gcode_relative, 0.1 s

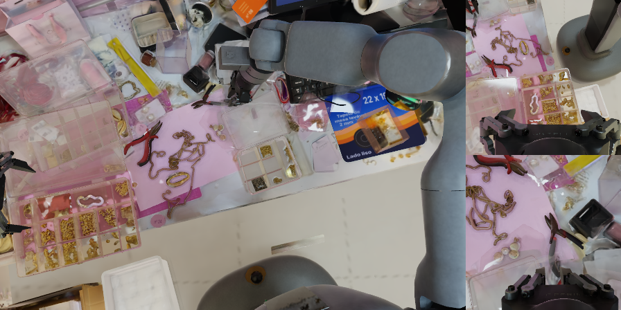R 581 -90 25, 9 28 -96, 95 -32 0, 22. L 436 355 286, -10 -27 -96, -94 33 1, 102. Camera 187 58 1074, 24 -9 -97, -37 -93 0

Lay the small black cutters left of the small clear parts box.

T1 G91 G1 X0.2 Y0.4 Z-1.5 A0.1 B0.1 C-0.2 S22.3
T2 G91 G1 X0.0 Y0.0 Z0.0 A0.0 B0.0 C0.0 S102.6
